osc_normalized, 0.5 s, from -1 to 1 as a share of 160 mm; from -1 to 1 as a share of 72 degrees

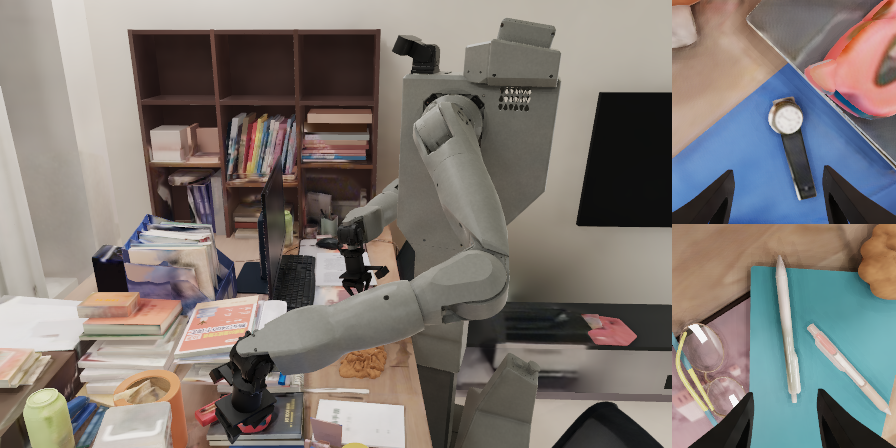R 240 102 97, -19 4 -98, 11 99 2, 39. L 268 734 102, 23 -10 -97, -40 -92 0, 54. Camera -221 1412 849, 36 -87 -34, -92 -38 0

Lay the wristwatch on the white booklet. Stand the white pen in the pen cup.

[-0.044, 0.061, -0.018, -0.006, -0.018, 0.060, 0.13, 0.005, -0.018, -0.003, -0.001, 0.001, -0.001, -0.21]
